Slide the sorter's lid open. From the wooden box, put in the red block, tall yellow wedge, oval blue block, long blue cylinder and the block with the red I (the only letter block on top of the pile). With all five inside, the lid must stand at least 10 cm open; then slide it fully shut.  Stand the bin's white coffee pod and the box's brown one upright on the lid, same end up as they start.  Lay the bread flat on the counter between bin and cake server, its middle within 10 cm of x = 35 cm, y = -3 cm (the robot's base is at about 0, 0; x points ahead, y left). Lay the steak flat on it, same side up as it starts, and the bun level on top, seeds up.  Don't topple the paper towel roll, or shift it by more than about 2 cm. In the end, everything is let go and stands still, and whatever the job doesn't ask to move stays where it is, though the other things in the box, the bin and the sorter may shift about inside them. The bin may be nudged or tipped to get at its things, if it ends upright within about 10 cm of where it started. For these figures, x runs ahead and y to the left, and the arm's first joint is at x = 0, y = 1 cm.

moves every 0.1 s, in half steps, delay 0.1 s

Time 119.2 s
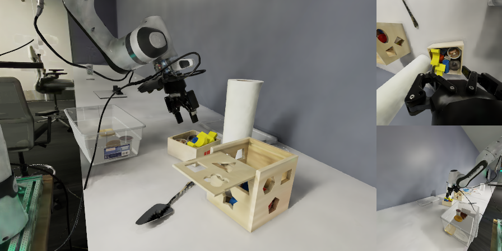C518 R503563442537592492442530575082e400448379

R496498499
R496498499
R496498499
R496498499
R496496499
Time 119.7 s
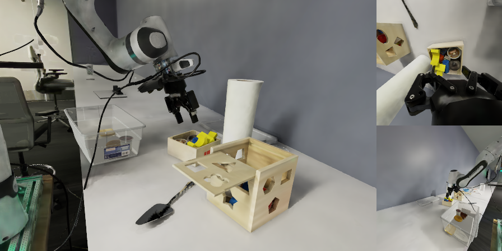C518 R503563442537593492442530576082e400448379

R498496499
R498496499
R498496499
R497498497
R497498497
R497500497
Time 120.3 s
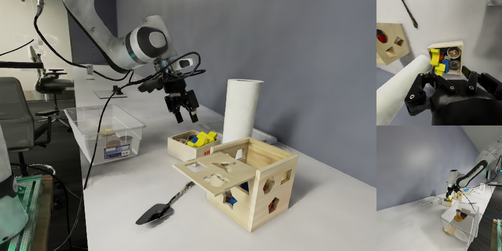C518 R503562442537593492442530576082e400448379

R497500497
R497502497
R497502497
R499508496500500500460
R501512498500500500460
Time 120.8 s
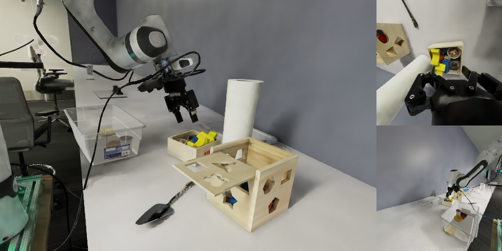C518 R503562442537593492442530576081e400448378

R503514497500502500460
R508516498502502499464
R514528498502502499473
R520540498502502499482
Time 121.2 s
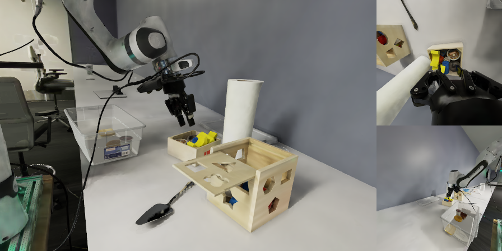C518 R502563441536593491442530576051e400448378

R527552499501502498492
R532558501
R530550504
R531544506
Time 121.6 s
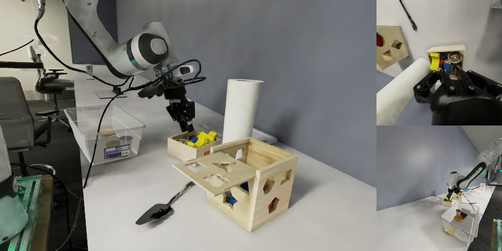C518 R503568439535593491442530575033e402449380

R531538506505502494500
R529528508505502494500
R529526506505502494500
R529526508503502495500
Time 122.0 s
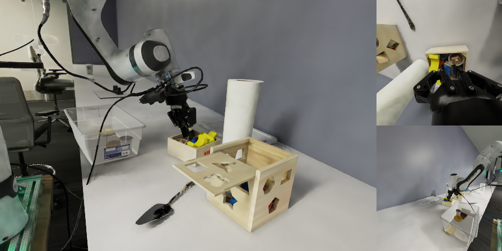C518 R504573439535593491441529575033e405450381

R527524509503502495500
R529526508503502495500
R532528510505502494500
R532526510505502494500
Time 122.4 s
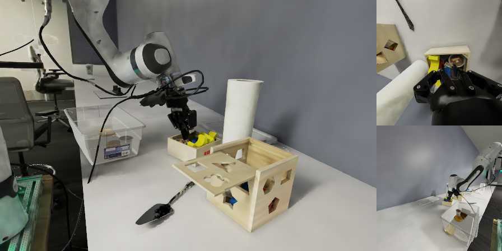C518 R505575439535593491441530575033e407450382

R530522510505502494500
R527518509503504495500
R526518509503504495500
R526518509
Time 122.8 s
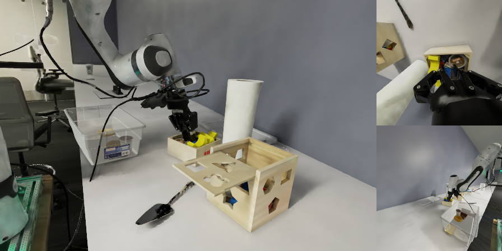C518 R505576439535593492441529575033e408450383

R526518509
R521516508
R514516504
R505512503
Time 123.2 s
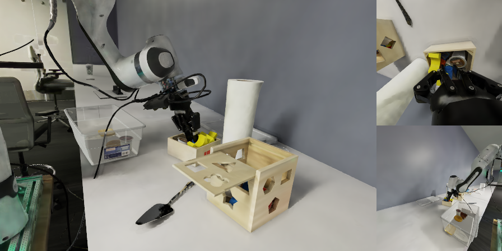C518 R509576440537592492443530576033e410451384

R498508501
R499496502
R498496501
R498496501
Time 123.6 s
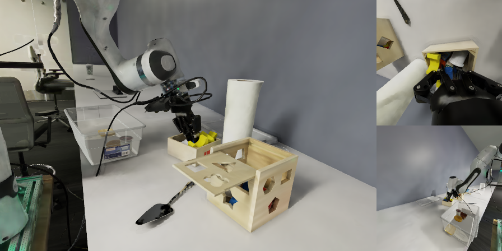C518 R509578440537593492443530577033e411452385

R498496501500498500467
R498496501500498500467
R496496499500500500470
R496496499500500500471
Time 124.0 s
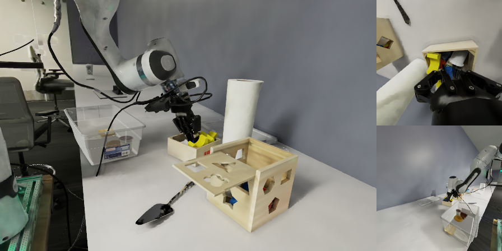C518 R509578440537593492443530577029e411452385

R496496499500500500471
R496496499500500500471
R498496499
R498496499
R498496499
R498496499
R498496499
R498496499
R498496499
R497496497
R497496497
R497496497
R497498497
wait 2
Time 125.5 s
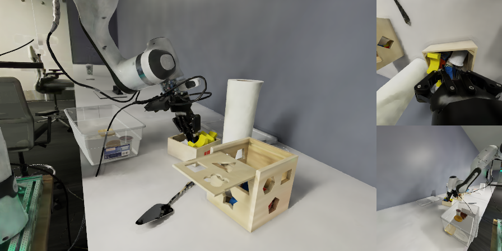C518 R509578440537592492443529577029e411452384

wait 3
R499494498500494500490
R498488499500490500490
R492478500500484500490
R487472504500482500490
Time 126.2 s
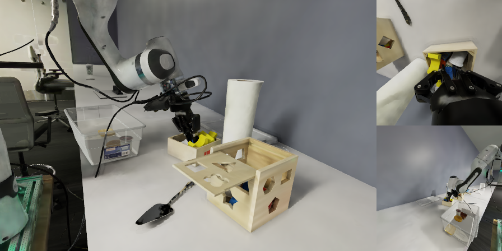C518 R508577440538592492442530575029e410451384

R477468507501486502490
R472468510502490501490
R473456508501494502490
R476446505
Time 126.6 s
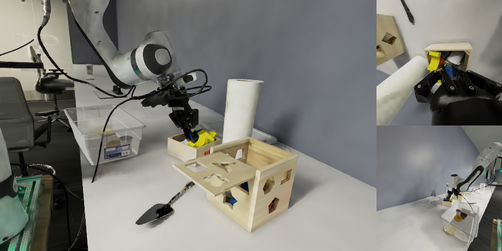C518 R506573440538592495438530572029e406450381

R484428501
R490414501
R499408488501498504490
R508408477
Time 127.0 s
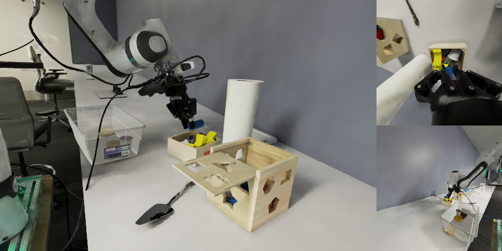C518 R504563440538592495438530572029e400448378

R522420460502500508490
R533434443501502512490
R541446432502502514490
R548454428502502514490
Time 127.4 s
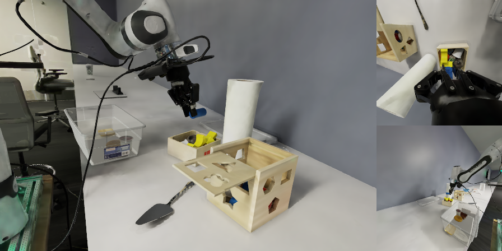C518 R505551433534594495438527574029e393447373

R550458427504504513490
R550460429504504515490
R539472454503502512490
R541474453503502512490
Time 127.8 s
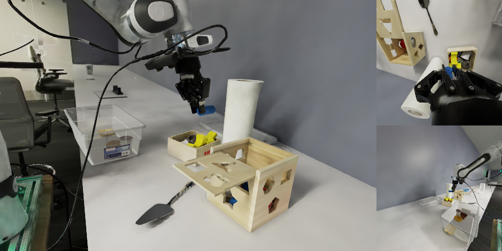C518 R511545420528596495439522576029e393447370

R541474449503502512490
R548472436504502513490
R546478449503502510490
R551482446501502512490
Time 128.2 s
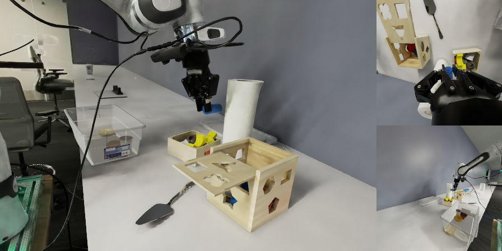C518 R514541411523597496440517578029e393447369

R552488443502502514490
R560490433502502516490
R557494450501502512490
R559498446501502510490
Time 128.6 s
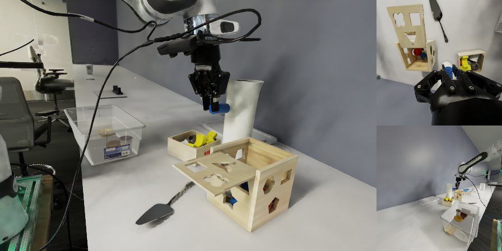C518 R518538401517598496441513580029e395447369

R561500443501502512490
R564500432502504514490
R557500446503502512490
R560502441503502512490
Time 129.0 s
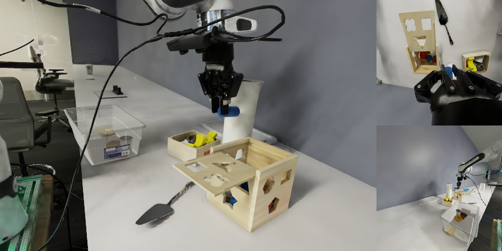C518 R523537391512599497443509582029e400448369

R561504439501502512490
R567506429502504514490
R559506446501502510490
R562514447501502510490
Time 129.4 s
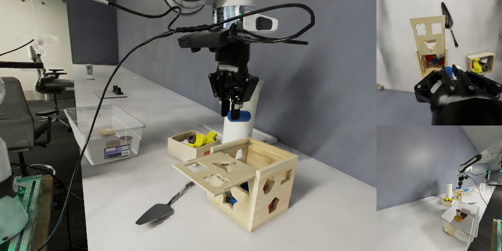C518 R527537381506600499445504583029e406449370

R560522447501502510490
R555542453501502510490
R552560458500500508490
R543582475
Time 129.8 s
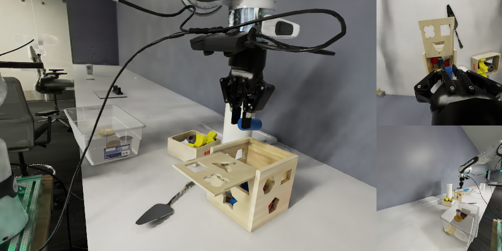C518 R531540373501600500447501585029e412451371

R537594490
R537594498
R531580499
R527570499
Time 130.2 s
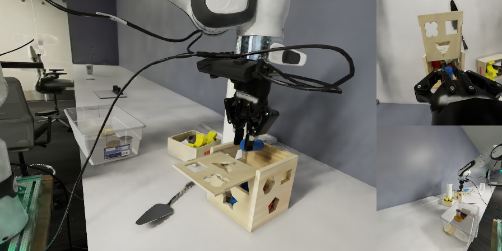C518 R533550371498600500447499585029e418453373

R525560499
R523552500
R522546498
R520540498
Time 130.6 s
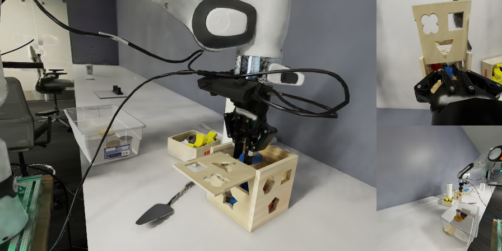C518 R534560371497600499447499585029e422455374

R520536498
R522534498
R523532500
R523532500
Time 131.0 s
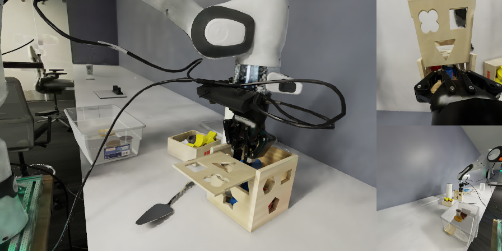C518 R533563371497600499447499585029e423455374

R523530500
R520526498
R520520498
R521516500
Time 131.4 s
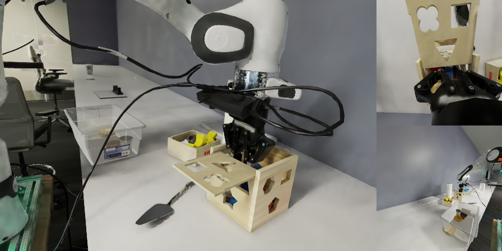C518 R534566371497600499447499585029e424456375

R523514500
R523512500
R518512499
R514508498
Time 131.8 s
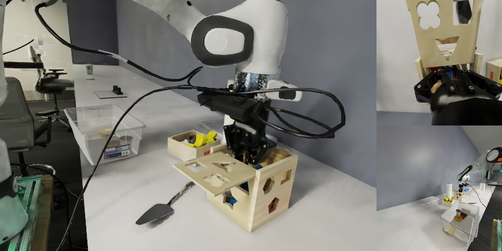C518 R535567371499600500446500584029e424456375

R510504499
R508498500
R506496500
R504494499
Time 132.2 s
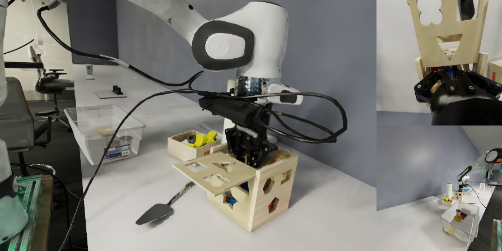C518 R536568371500600500446500584029e425457375

R502496499
hold
hold
hold
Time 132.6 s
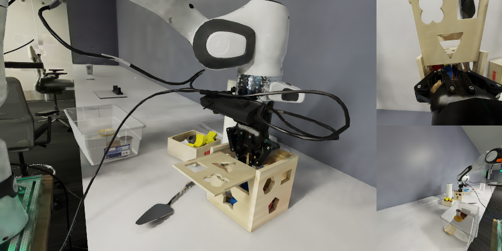C518 R537567371500600499446501584029e426457375

hold
hold
hold
hold
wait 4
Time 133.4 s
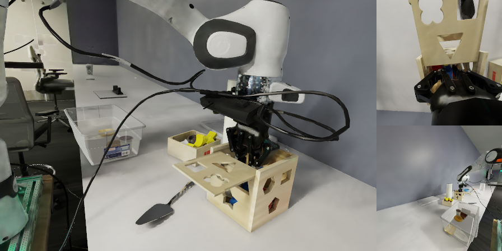C518 R536567371500600499446500584029e426457375

R500500500500500500514
R500500500500500500507
R500500500500500500507
hold
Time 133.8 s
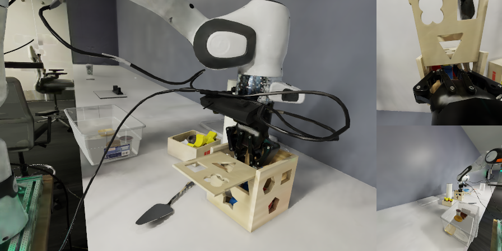C518 R536567371500600499446500584035e426457375

hold
hold
hold
hold
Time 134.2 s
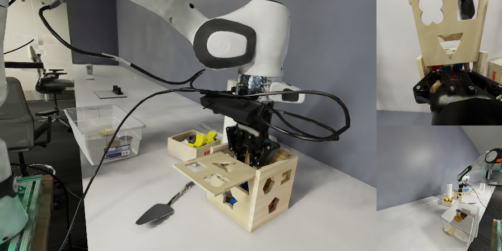C518 R536567371500600499446500584035e426457375

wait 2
R498468501
R500436500
R500396500
R496364501
R493390498
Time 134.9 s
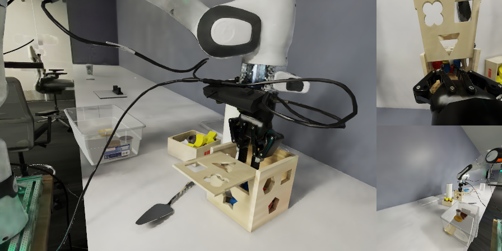C518 R537562371499600500446499584035e425457375

R491428496
R490470493
R490496493494502500500
R491504492494502500500
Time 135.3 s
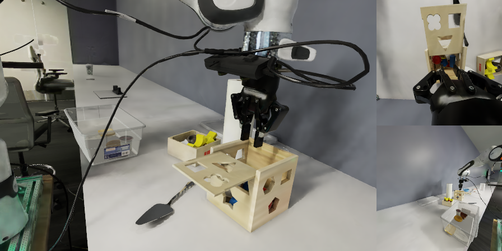C518 R537548372500600502445498584035e421454373

R492504494494502500500
R493504496
R494502500
R495500504
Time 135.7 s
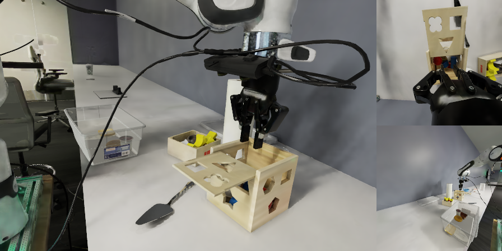C518 R537549370499600500446500584035e421454373

R497498503
R499496502
R500496500
hold
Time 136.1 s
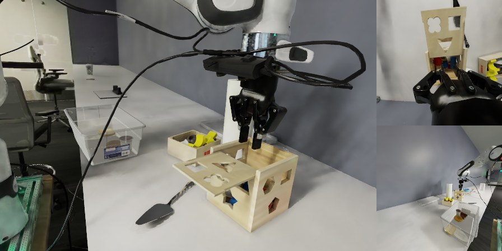C518 R536549371499600499446500584035e421454374

hold
hold
hold
hold
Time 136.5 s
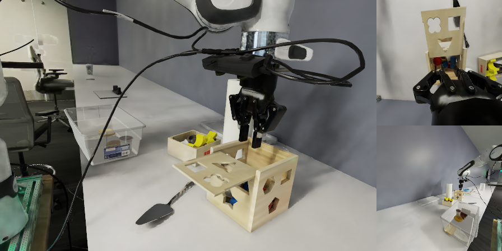C518 R536548371500600499446500584035e420454373

hold
hold
hold
R478500481500498500517
R454502463500496500517
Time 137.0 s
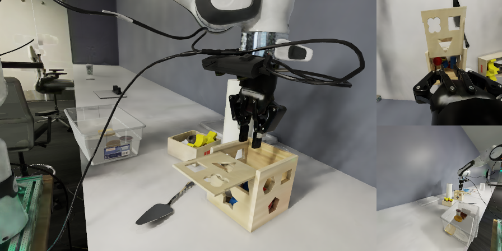C518 R536548371500600499446500584035e420454373

R444500456500496500514
R429498450502494499505
R422496445502492499500
R414496441504490499500
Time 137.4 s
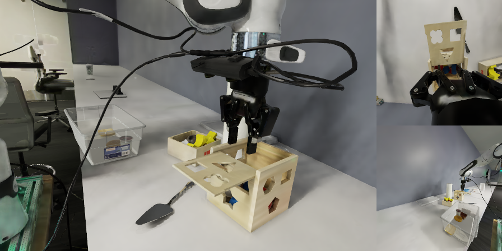C518 R529549364499600498447501584053e414451371

R430498453504490499500
R430498453504490499500
R430498451501490498500
R424498445501490498500
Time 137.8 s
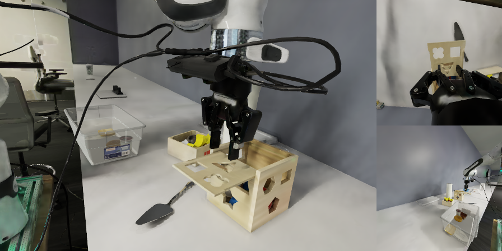C518 R520549358499600499445501583053e406449367

R437498454501490498500
R434498452503490497500
R431498449503490497500
R425500442501490498500
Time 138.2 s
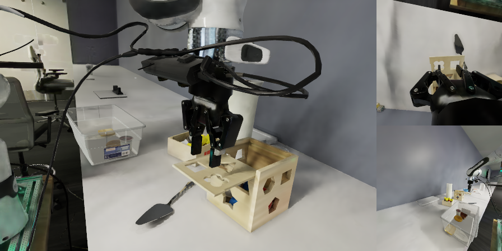C518 R509550350499600498442501582053e396447363

R433512448501490498500
R447522459501492498500
R469540478501494498500
R487556489502494499500
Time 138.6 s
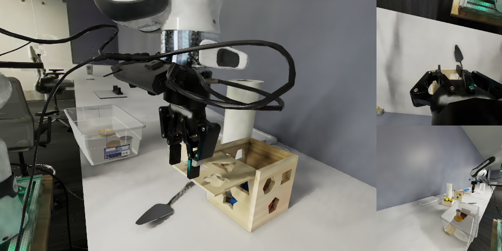C518 R500552343500600499441501581053e389447360

R504548499
R518532503
R532516510
R542506515
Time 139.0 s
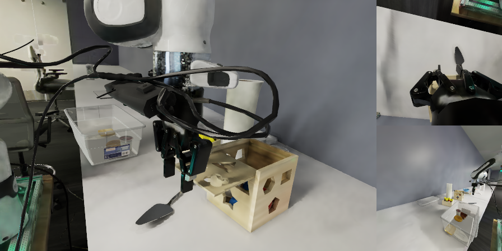C518 R498558343500600499440501580053e389447360

R556502528
R566498535
R576498539
R581500541
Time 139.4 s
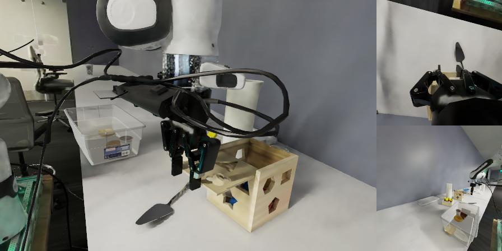C518 R503559347501600499439501579053e393447362

R583502543
R583502543
R565502531
R560500528
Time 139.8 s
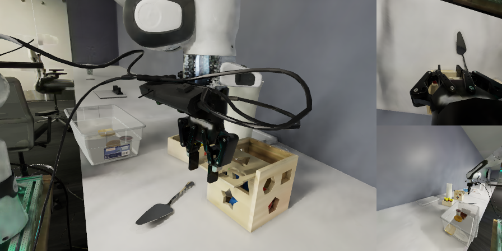C518 R511559353501600499438502578053e400448364

R555500526
R553498526
R544498523
R542498521
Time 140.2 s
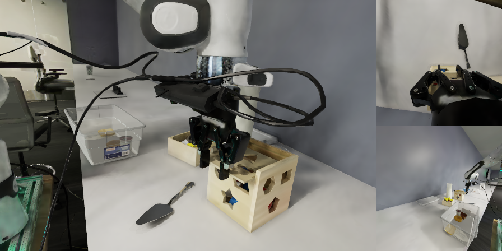C518 R517559356502600499438502578053e405449366

R537498519
R535498519
R533498520504502505500
R531498520504502505500
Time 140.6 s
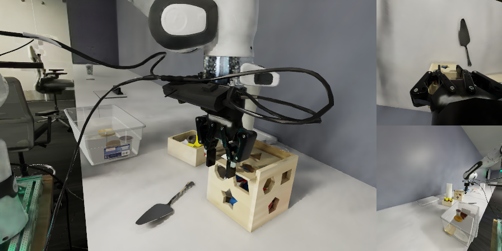C518 R520559358502600498438503578053e408449368

R531498520502502506500
R528500519502502506500
R523500516502504506500
R520500513504504505500
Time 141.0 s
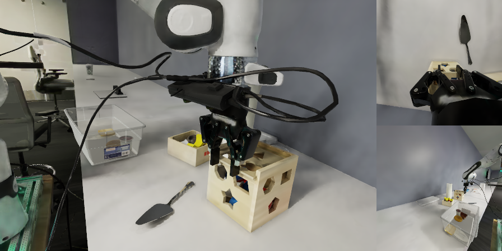C518 R522559360502600498438503578053e409450368

R517498510504502505500
R515498508504502505500
R515498508504502505500
R513498509504502505500
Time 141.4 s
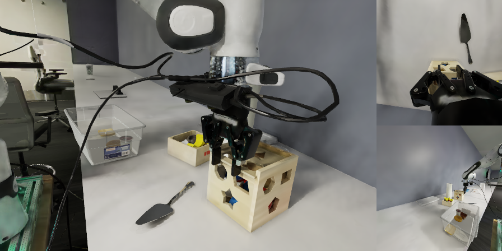C518 R522559360502600498438503579053e410450369

R514500506
R511500503
R506502500
R503500497
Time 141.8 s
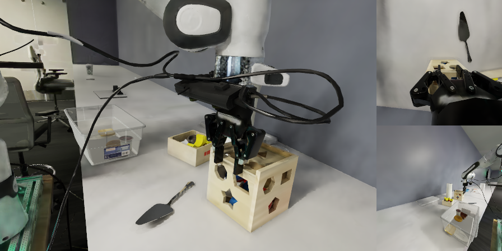C518 R524559361500600499439501579053e412451369

hold
hold
hold
hold
